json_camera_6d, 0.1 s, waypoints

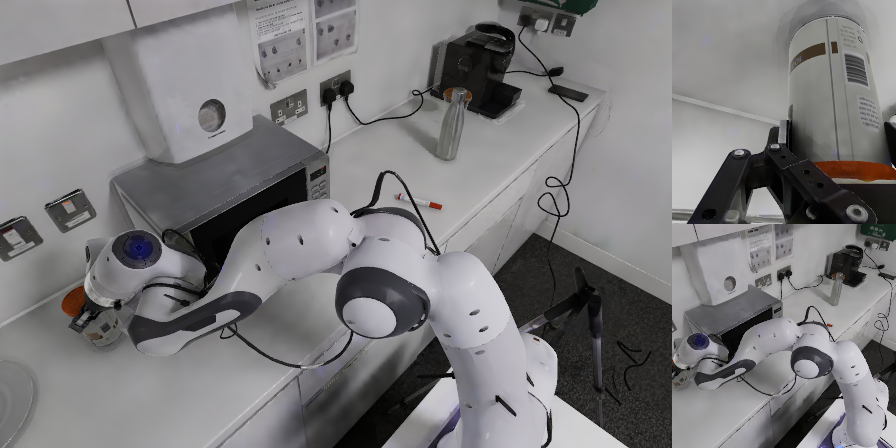R -520 182 882, -61 42 67, -27 68 -68, 72. Camera 856, -1 -72 -70
{"arm": {"position": [-0.520, 0.182, 0.882], "rotation": [0.741, 0.599, 0.303, -0.274, 0.682, -0.678], "gripper": 0.072}}

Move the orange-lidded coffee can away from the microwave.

{"arm": {"position": [-0.526, 0.195, 0.891], "rotation": [0.730, 0.609, 0.311, -0.265, 0.672, -0.692], "gripper": 0.032}}
